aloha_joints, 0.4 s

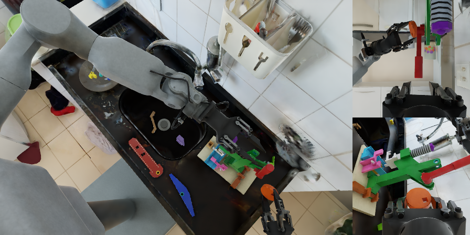R joints 58 11 -137 81 -15 46 40, 513 -362 354, 65 73 -20, 33 -5 94, 54. L joints -36 -70 88 -84 86 19 -22, 522 -235 507, 11 -99 -12, 99 10 1, 40. Camera 293 -157 1080, 23 25 -94, 73 -68 0
[-0.626, -1.214, 1.536, -1.464, 1.508, 0.335, -0.385, 0.45, 1.004, 0.185, -2.393, 1.417, -0.260, 0.811, 0.690, 0.60]

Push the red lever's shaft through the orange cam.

[-0.620, -1.211, 1.529, -1.464, 1.511, 0.332, -0.385, 0.46, 0.912, 0.373, -2.378, 1.195, -0.559, 0.798, 1.064, 0.15]
